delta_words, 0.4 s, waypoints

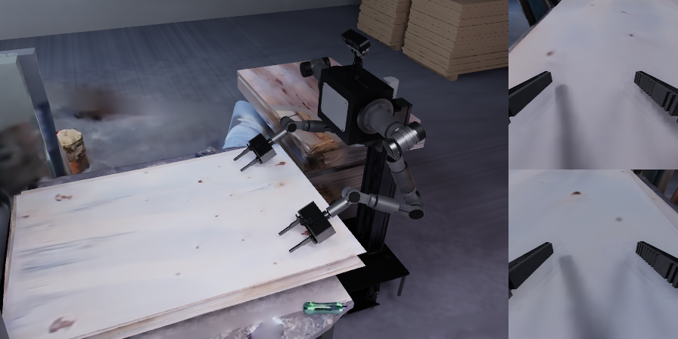R -71 1197 1795, -82 48 -32, -36 0 93, 92. L 126 1197 1261, -83 47 -30, -34 -1 94, 92. Base. Camera 1328, 0 56 83, 100 0 0

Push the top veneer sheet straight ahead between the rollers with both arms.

R down 8 near 6 tipnear 1 cw 1 tipleft 1 close 1 L down 6 tipaway 0 open 1 B500500500
